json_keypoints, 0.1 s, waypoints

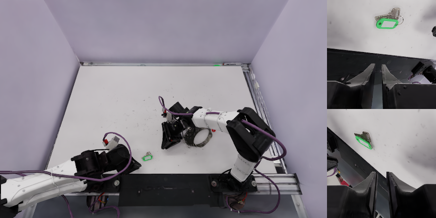R 166 2 57, -20 60 -77, 20 -75 -64, 13. L 70 126 71, 33 -42 -84, 51 -67 54, 13. Camera -110 11 854, 52 0 -86, 0 -100 0
{"right": {"points": [189.1, -70.6, 149.4, 162.3, 14.2, 67.2, 169.0, -10.3, 46.4]}, "left": {"points": [30.3, 176.9, 172.3, 78.8, 115.2, 80.0, 62.0, 137.1, 62.3]}}

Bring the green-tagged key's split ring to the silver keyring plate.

{"right": {"points": [194.1, -61.2, 145.8, 162.4, 25.8, 67.8, 169.9, 3.4, 46.3]}, "left": {"points": [27.7, 174.5, 166.2, 72.4, 111.6, 72.8, 55.5, 133.2, 55.8]}}
